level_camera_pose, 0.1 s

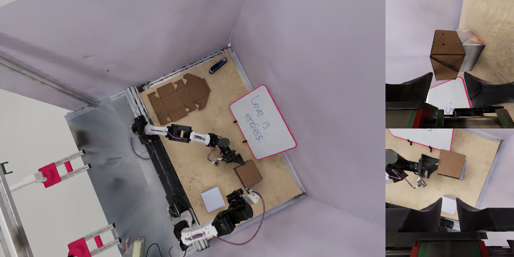R 239 1157 -244, 48 77 42, 66 0 -75, 39. L 300 1380 -92, 52 10 -85, -10 99 6, 89. Camera 1490, 0 100 9, 100 0 0
R560789189548577542566500425039 L575845227552510415490599506089

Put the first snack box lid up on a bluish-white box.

R560789189548577542566500425040 L577836224551513415491599510089
